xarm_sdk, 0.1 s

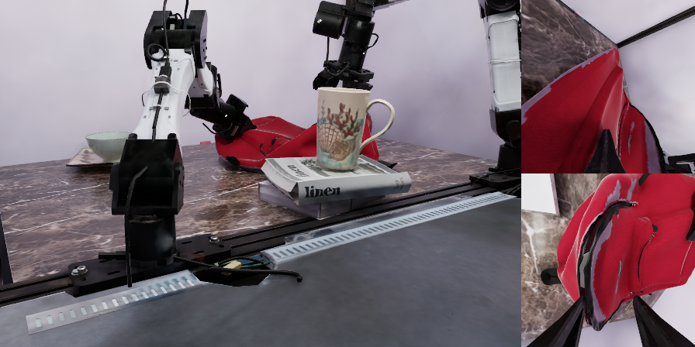R 298 -158 153, 27 6 -96, 92 28 28, 63. L 494 -32 87, 26 -90 -36, -26 -43 87, 0. Camera -552 563 269, 83 -49 -25, -51 -86 -1
right.set_servo_cartesian([297.9, -158.3, 153.4, 163.7, 1.2, 106.9])
right.set_gripper_position(576)
left.set_servo_cartesian([493.6, -31.7, 86.9, 112.7, -20.2, 7.8])
left.set_gripper_position(0)

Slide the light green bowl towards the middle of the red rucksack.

right.set_servo_cartesian([327.8, -150.1, 181.3, 159.1, 0.2, 106.3])
right.set_gripper_position(582)
left.set_servo_cartesian([492.4, -32.2, 88.9, 112.4, -20.2, 7.4])
